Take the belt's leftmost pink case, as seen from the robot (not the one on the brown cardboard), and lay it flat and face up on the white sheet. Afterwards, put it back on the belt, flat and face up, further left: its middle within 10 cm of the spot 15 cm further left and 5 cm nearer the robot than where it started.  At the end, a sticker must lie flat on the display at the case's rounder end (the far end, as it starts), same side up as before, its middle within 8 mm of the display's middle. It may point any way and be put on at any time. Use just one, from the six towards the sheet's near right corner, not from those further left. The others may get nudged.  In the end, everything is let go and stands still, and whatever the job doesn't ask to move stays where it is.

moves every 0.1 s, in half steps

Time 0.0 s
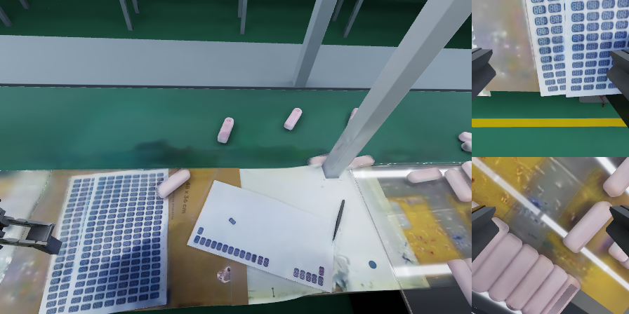C554 R647611294497595533571479567082e696568258 L417612277503600500600497507082e379565247

R486502503498506504468 L513502515504502500480
R473506508495510508468 L528502532510504499480
R453508515493516516477e482502523 L546502553516506499486e507484517
R439510518491522519495e480500525 L559504568520508499500e510480523
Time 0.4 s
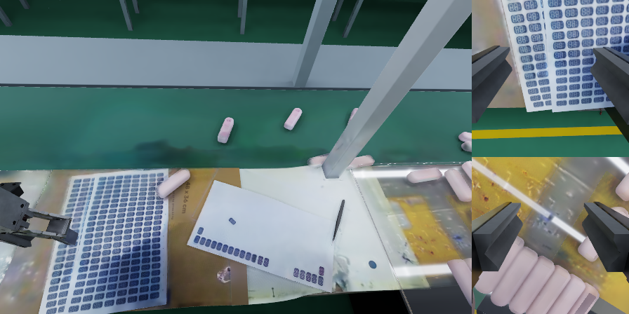C554 R641612296493595529579487560050e692570262 L424613284504600507600496505063e381565250

R424510521490524521500 L568502583526510500500
R410510522488528523500 L578502592530510498500
R399508517484530521500 L585504596530512498500
R391504514481530521500e420510555 L586506594528512498500
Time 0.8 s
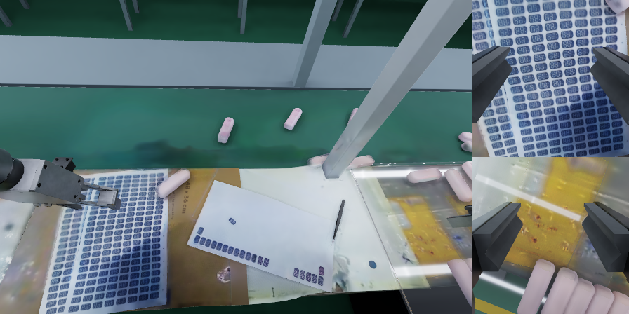C554 R625614299485596523590504544050e682573269 L437614300505597525600495499063e387565255

R387500508481528517500e414502554 L588504594528512498500
R390498502481528513500 L588504594530512498500
R388498494481526509500 L588504594530510498500
R389498488481526507500 L586506592528510498500
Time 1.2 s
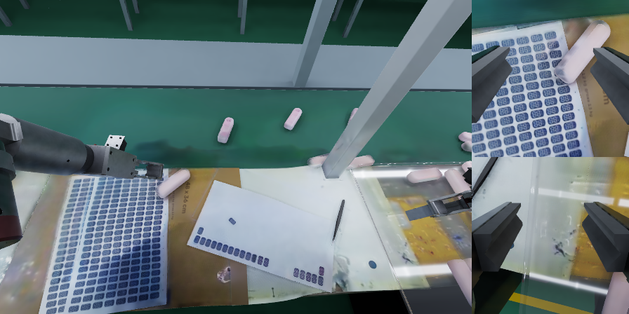C554 R600614299479597512597519517050e660574279 L456615323510588547599494491063e397568259

R389500478482526503500 L586504592528512498500
R392502472482524499500 L586504592530512498500
R396516467484522495500 L588504592530510500500
R402528461487522491500 L588504590528510500500
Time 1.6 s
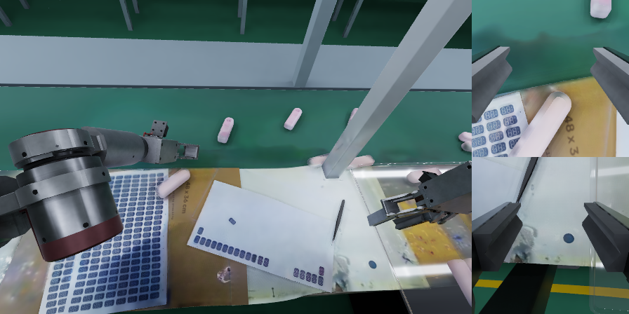C554 R580616293482598503598518495050e638574282 L472617343514576563598496483063e406572261

R409538454491524487500 L590502590528512498500
R411542452493524485500 L588502590530512498500
R416532446497522482500 L584508586528512500500
R420522444502524478500 L580512584526510500500
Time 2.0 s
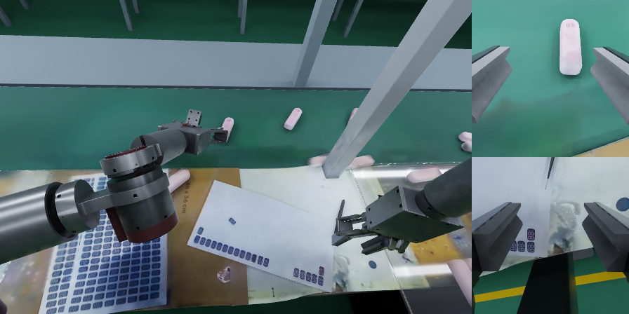C554 R562623284495600501597506475050e618574278 L488619362520562576597498476063e416574262

R439524460503514486500 L560516566516506499500
R458530475 L543522545506504500500
R477532490 L526522532
R486530497 L520518523
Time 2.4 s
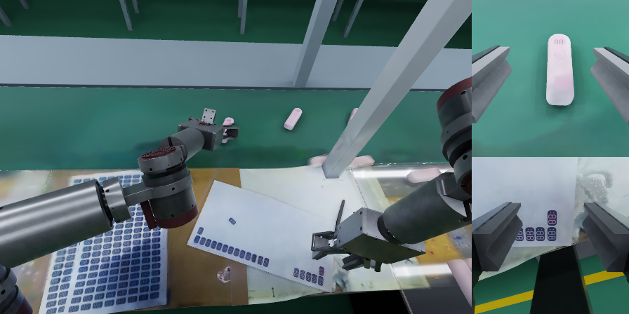C554 R555627279499600502596502471050e608574273 L494624371521558578597498475063e424575263

R494518500 L511508511
R500506502e495508490 L508498503
Re495506492 L506494500
L506494500
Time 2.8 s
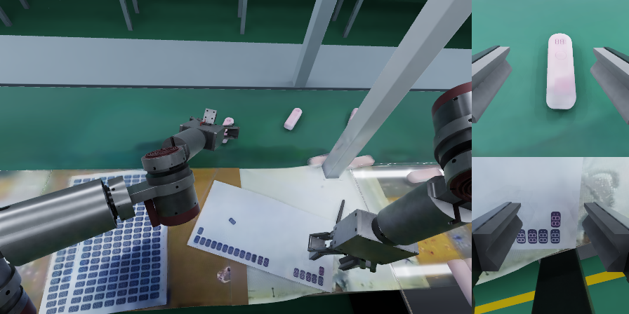C554 R554629279498600503596502471050e607575271 L495626372521558578597499475063e425575263

L506496500
L506496500
L504496500
hold
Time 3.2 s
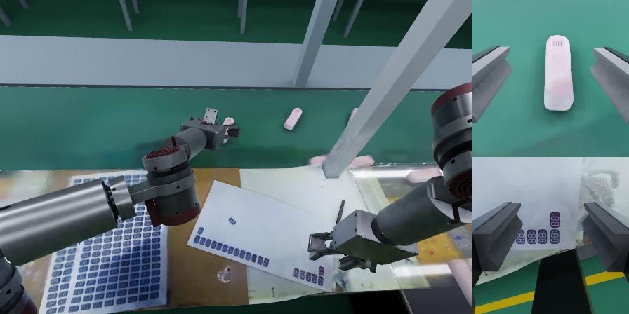C554 R554630279499600503596502471050e607575271 L495625373521558578597499475063e425575263

hold
hold
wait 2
R500508496500500500470 L507516511500502502491
R501516492500502498470 L515532519500502502491
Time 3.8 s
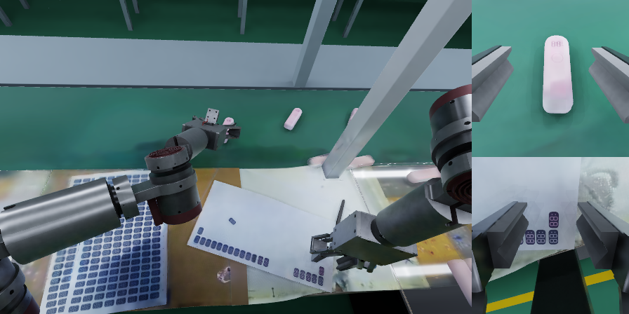C554 R554631279499600503596501471033e607576271 L496627374522558578596500474058e427575263

R501520492500502498480 L519542521500502500493
R501520492 L519546521
R500518494 L513540515
R500514496 L509530509
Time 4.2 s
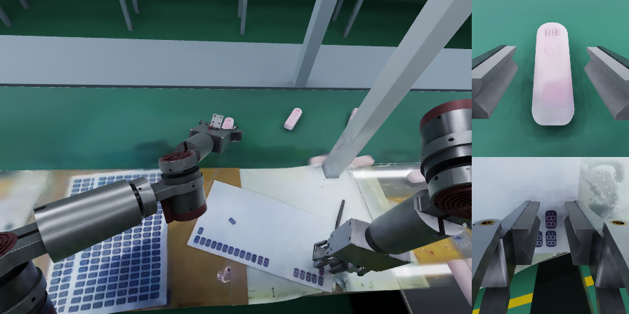C554 R554634277500600502595501470021e608578270 L499635378522558578596500473054e433575263

R500510498e499514486 L506524504
R500508500e497512486 L504518502
R500504498 L502510500
R500502500
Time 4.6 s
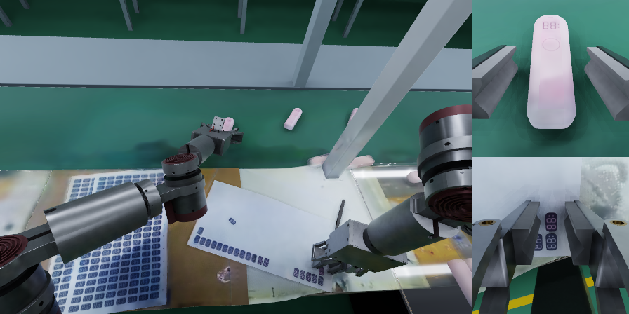C554 R554636277500600503595501470021e608580268 L500638379522558578596500473054e436576262

hold
hold
R500502500 L500500500500500500466
R498504498 L500500500500500500466
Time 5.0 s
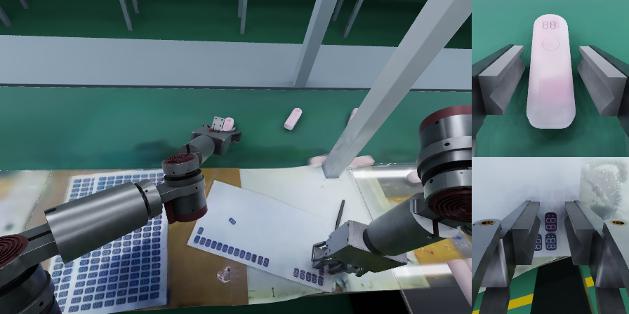C554 R554636277500600502595501470021e608580268 L500638379522558578596500473036e436576262

R498504498498498502500 L500500500500500500477
R498504500 L500500500500500500492
R500504500 L500500500500500500492
R500504500 L500500500500500500492
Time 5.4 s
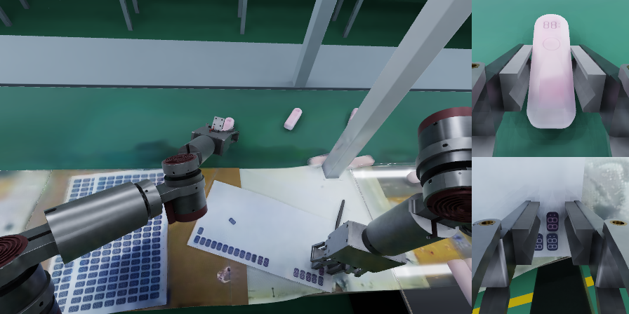C554 R554637277499600502596501471021e608580267 L500638379522558578596500473029e436576262

R500506500
R500504500e497508490
R500500500
hold
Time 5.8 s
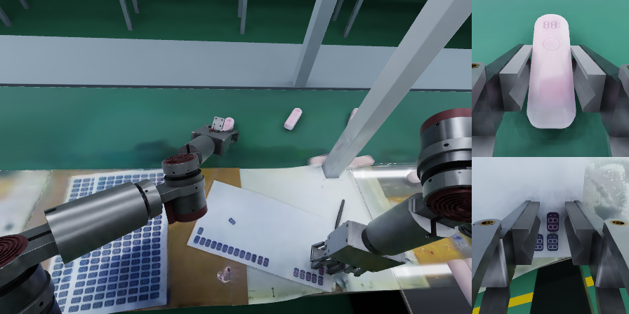C554 R554637277499600502596502471021e608581266 L500638379522558578596500473029e436576262

hold
hold
R500502502
R500504502
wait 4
R500502500500500500486 L500494500
R500502500500500500486 L500486498
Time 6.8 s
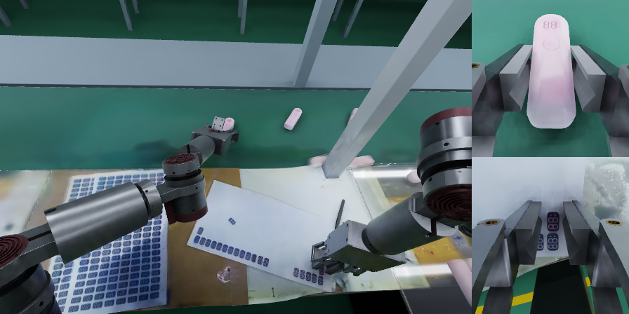C554 R554637277499600502596502471018e608581266 L500638379522558578596500473029e436576262

R502498500500500500490 L500476498
L498470500
R502494500 L504456494
R502496500 L507446486
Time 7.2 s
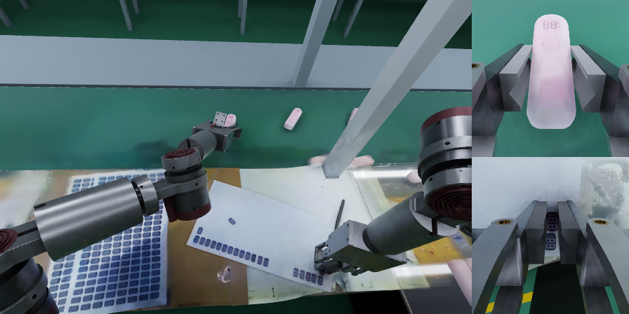C554 R554637277499600501596501471008e608581266 L501631377522558578596500472029e434574264

L509456483
L510472479
L505488486
L500498496
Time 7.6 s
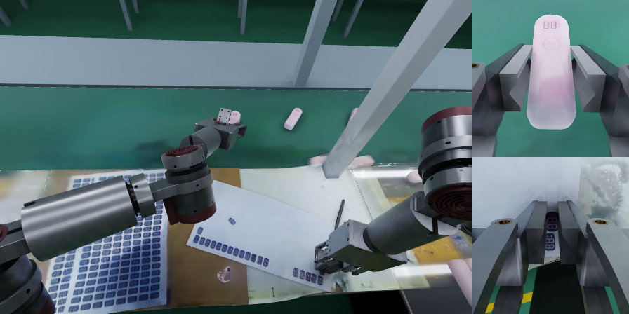C554 R554636277499600501596501471008e608581267 L504625373523558578596499472029e432574264

hold
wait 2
R500494500 L507500488500504500490
R500490500 L514500475500510500490
R500484500 L521502455500514500490
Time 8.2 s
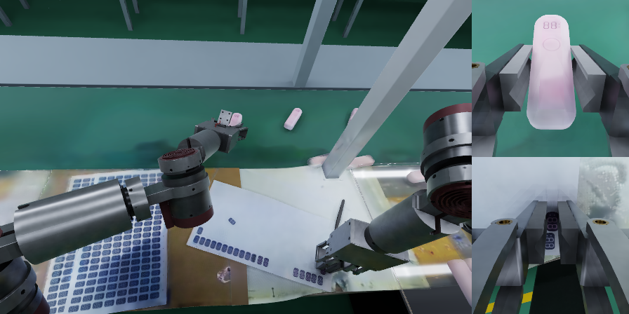C554 R555635277499600501596501471008e607580267 L505625370527558577595499468029e429575264

R500480500 L526502444500518500490
R502472504 L535504428500524500490
R501464508 L540504417498528500490
R505464518500508500500 L542506411498530500490
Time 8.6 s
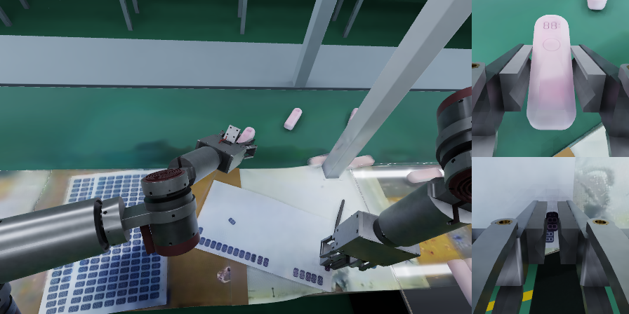C554 R555629279499600502595501470008e606577269 L514624354540558571587500451029e421577261

R508466525500518500500 L542506411500528500490
R510472529500534500500 L542506411500528500490
R512474531500544498500 L544504411500530500490
R514478533500548498500 L544504411498530500490
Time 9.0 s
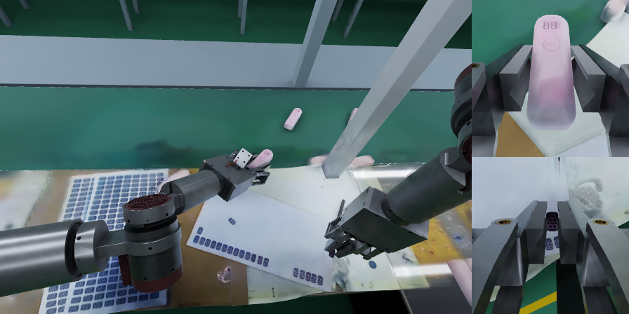C554 R557623284500600501584501446008e605573271 L524625336555557561574500433029e415579259

R514482535502548500500 L544504411498530500490
R514484535500548500500 L544502411500530500490
R516484535500548498500 L544502411500528500490
R514484533500544498500e490488499 L546502411500528500490
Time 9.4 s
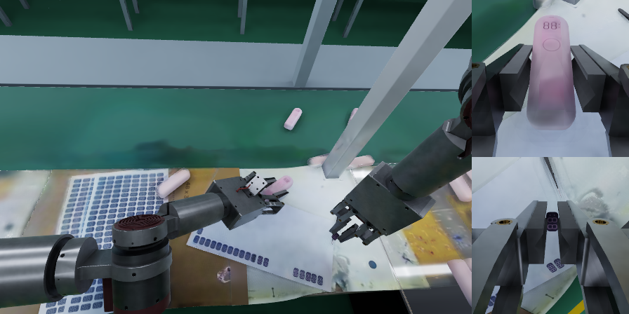C554 R560620292501600502560501420008e605571272 L534625317567557547558500419029e412578258

R510486531500540500500 L546502411500530500490
R507490521500530500500 L546504411498530500490
R507494515500522500500 L546506413498530500490
R505496510500516500500 L537516430500520500490
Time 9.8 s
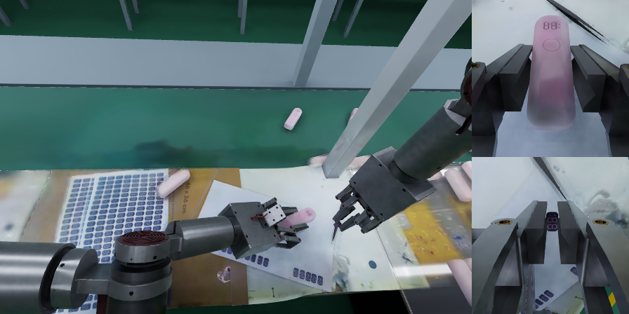C554 R561618296502600501543500410008e603569272 L542626300575558533541499409029e412577259

R503496508500512500500 L528526448500510498490
R502498504500506500500 L519532463
R500498502 L512532477
L507524486
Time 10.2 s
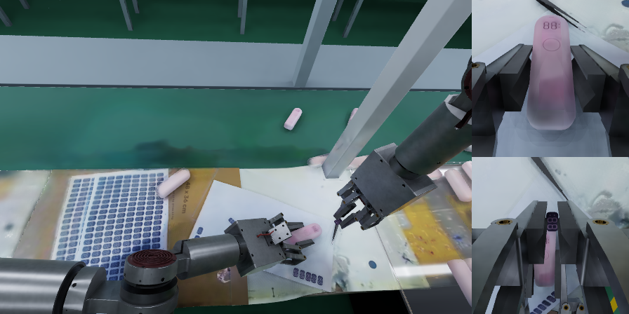C554 R562618297502600501538501407008e603569272 L546632293576557530537499407029e414582256

L505518490
L503514492
L502512494
L502506496
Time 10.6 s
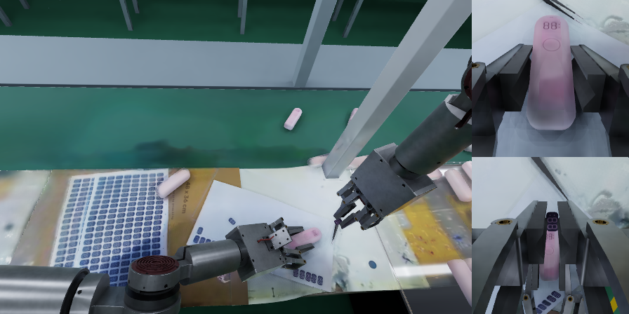C554 R562618297502600501538500407009e602569272 L547634292577557530537499407029e415583254

hold
hold
hold
R486512495 L500500500500500502516
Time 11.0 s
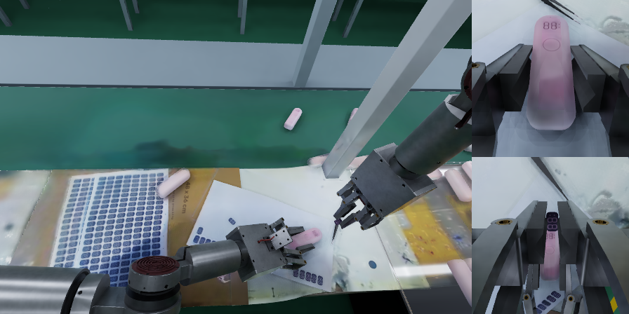C554 R562618297502600501538500407009e602569272 L547634292577557530537499407029e415583254

R474522492 L500500500500500500516
R465532490 L500500500500500500512
R461540487498500498500
R471536488
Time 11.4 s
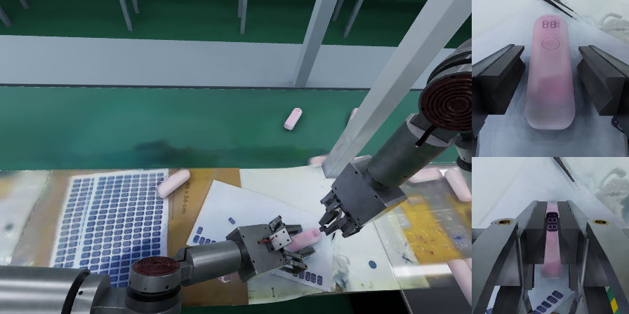C554 R556624295502600500538499407009e599570268 L547635291576557530537499407043e415583254

R482530493
R492524497
R498520498
R500514498
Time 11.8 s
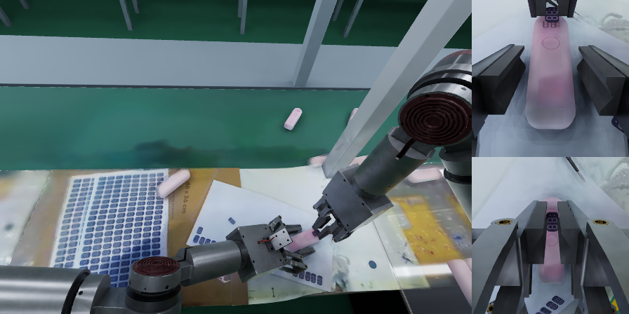C554 R553629294503600500538499408009e598571267 L547635291576558530537499407043e415583254

R500510500
R500508500
R500506500
hold
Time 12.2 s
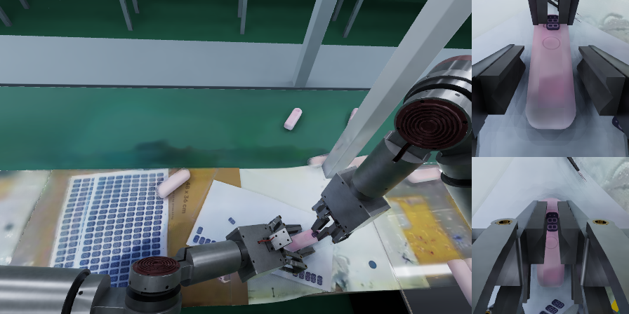C554 R553630294503600500538499408009e599572266 L547635291576558530537499407043e415583254

hold
hold
hold
R500498500500502500519
R500498500500502500519
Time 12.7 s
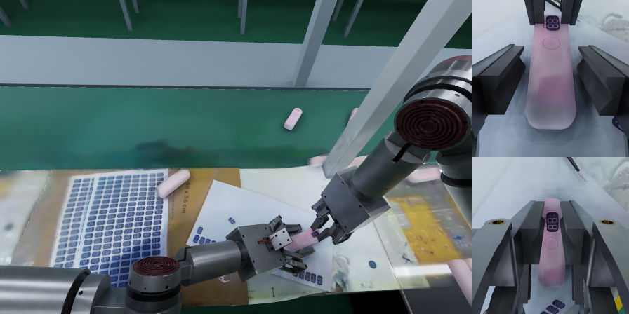C554 R553630294503600500537499407019e599572266 L547635291576558530537499407043e415583254

R502494500500500500514
R502490500
R502480502
R504474502
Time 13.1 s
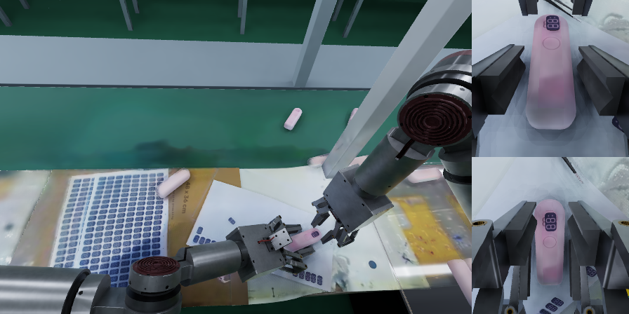C554 R554628294503600500537499407027e599571267 L547635291576558530537499407043e415583254

R514466507
R523460512
R547458521
R564460527
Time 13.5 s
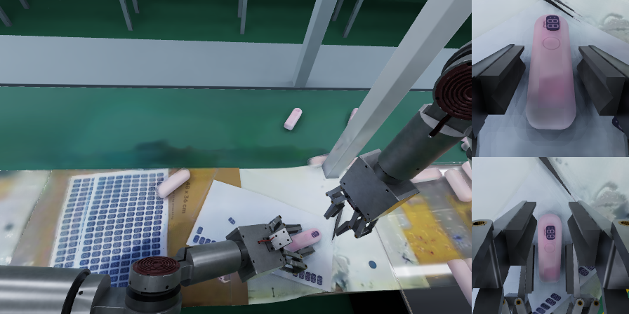C554 R559621296503600500538499408027e600569270 L547635291576558530537499407043e415583254

R560472526
R547484521
R523492512
R508496503
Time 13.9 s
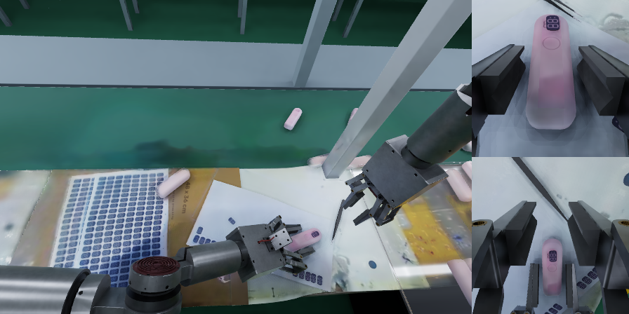C554 R569617301503600500537499407027e606569274 L547635291576558530537499407043e415583254

hold
hold
hold
hold
L500500500500500500477
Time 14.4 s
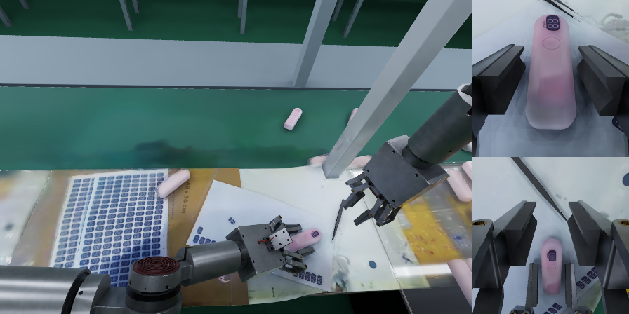C554 R569617300503600500537499407027e606569274 L547635291576558530537499407039e415583254

L500500498500500500477
L500500498500500500485
L500500500500500500492
L500500500500500500492
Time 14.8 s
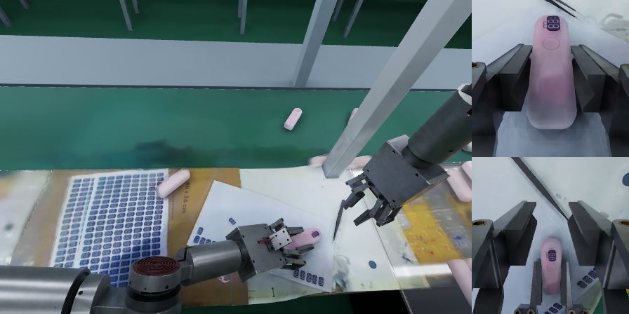C554 R569617300503600500537499407027e606569274 L547635291576558530537499407029e415583254

L500500500500500500492
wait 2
L500494502
L498486502
L496476502500498500490
L496468504
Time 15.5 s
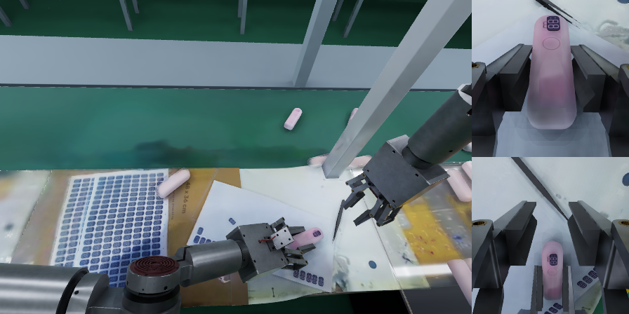C554 R569617300503600500537499407027e606569274 L547632291576558530537499407029e415582255

L489458513500496500490
L481448521500494500490
L451454545502492500490
L423464569502492500490
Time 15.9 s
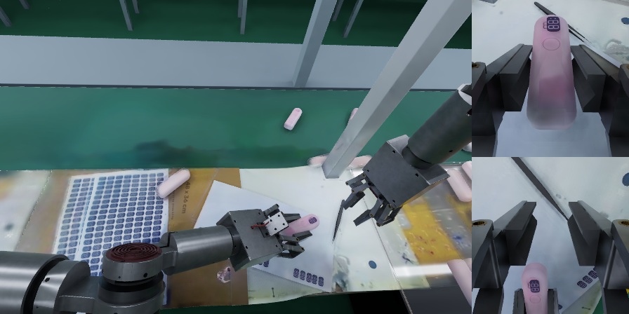C554 R569617300503600500537499407027e606569274 L540623297575558533541499409029e410577258

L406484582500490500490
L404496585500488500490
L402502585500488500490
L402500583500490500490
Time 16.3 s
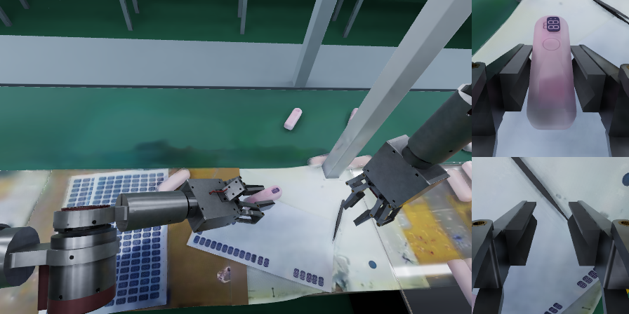C554 R569617300503600500537499407027e606569274 L521621313573557538547499412029e396569257

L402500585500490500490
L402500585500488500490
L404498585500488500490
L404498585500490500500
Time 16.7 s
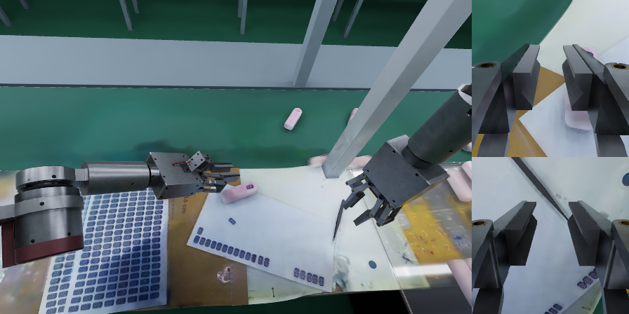C554 R569617300503600500537499407027e606569274 L502622330570558543553499415019e387559257

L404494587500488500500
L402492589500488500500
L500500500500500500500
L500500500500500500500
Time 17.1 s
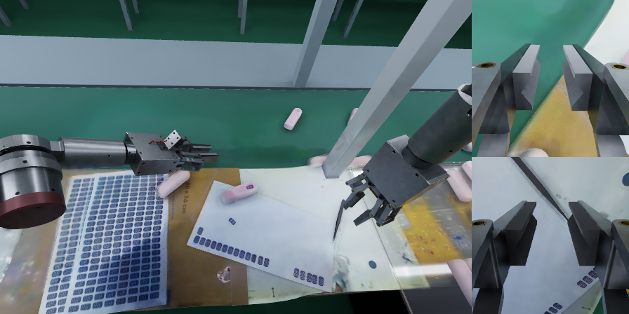C554 R569617300503600500537499407027e606569274 L491623339568558545556499417019e384549259

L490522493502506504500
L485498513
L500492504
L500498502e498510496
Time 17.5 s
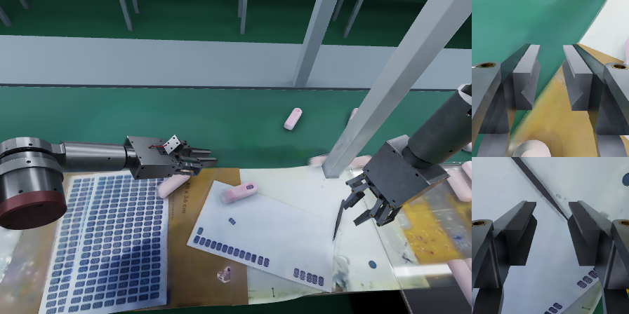C554 R569617300503600500537499407027e606569274 L490624339568559544555499417019e385547260

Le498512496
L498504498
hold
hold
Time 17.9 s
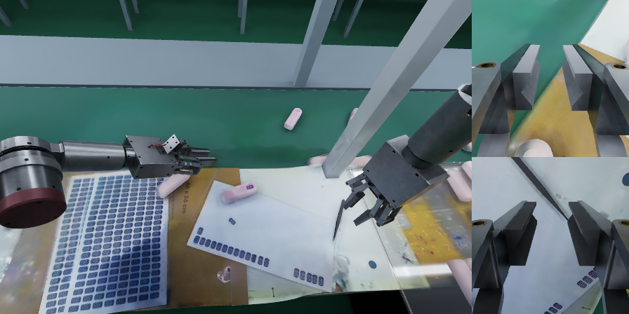C554 R569617300503600500537499407027e606569274 L489624340568558545556499417019e384548260

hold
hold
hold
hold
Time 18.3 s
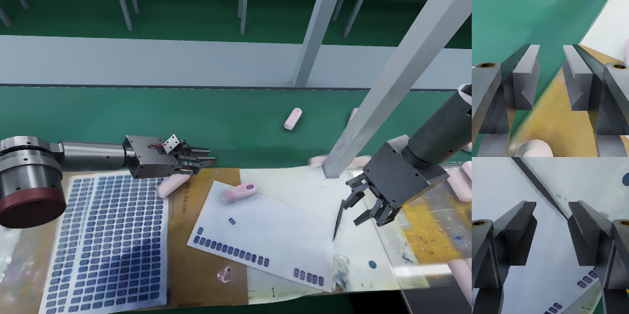C554 R569617300503600500537499407027e606569274 L489623340568558545555499417019e384549259

hold
L509500493500502500535
L513498485502504500535
L522496473502508500524
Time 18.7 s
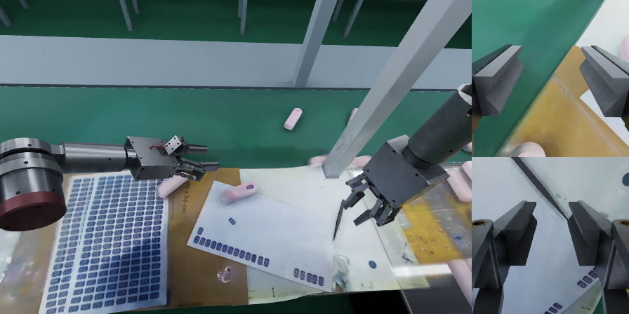C554 R569617300503600500537499407027e606569274 L491623338569558544554500416050e384550259

L529496464500510500506
L544492449500512498500
L557490436500516498500
L557512436500516498500
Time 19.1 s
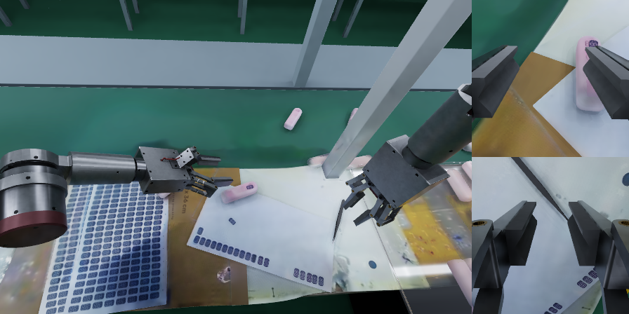C554 R569617300503600500537499407027e606569274 L501622327573557537545499411052e385552259

L554526444502514498500
L539540463500508500500
L521546483
L510538495
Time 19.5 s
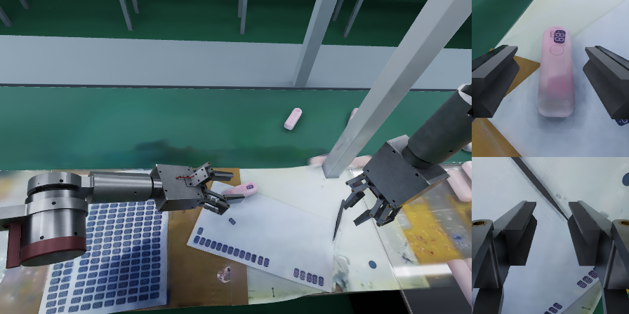C554 R569617300503600500537499407027e606569274 L507629321575557534541500409052e388559259

L506530496
L504520500
L504516500
L502508500
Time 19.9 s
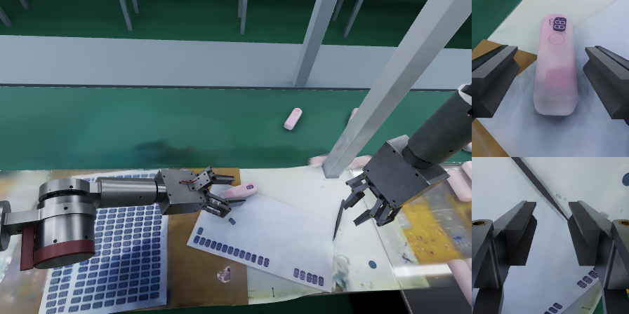C554 R569617300503600500537499407027e606569274 L508633321575557534541499409052e390561258

hold
hold
hold
L500500496500500500468
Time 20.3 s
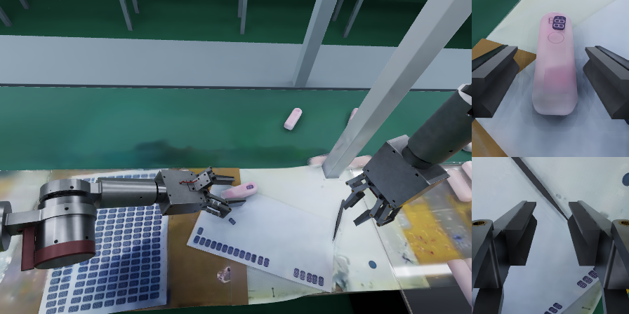C554 R569617300503600500537499407027e606569274 L508633321575557533541499409052e390561258

L502500494500500500468
L502500496500500500478
L500500498500500500492
L498500500500500500492
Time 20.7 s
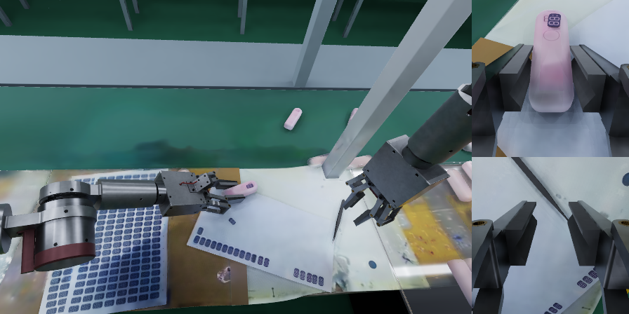C554 R569617300503600500537499407027e606569274 L508633320575557534541500409029e390562258

L500500500500500500492
L500492502
L498486502500496500490
L496474504500492500490e491520483
L496472502500492500490
